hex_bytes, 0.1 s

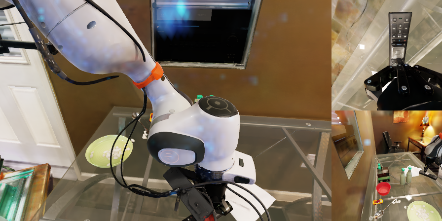R 124 505 303, 9 99 5, -53 1 85, 0. Camera 555, 0 52 85, 100 0 0

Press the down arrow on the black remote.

80380381D800800800FFF
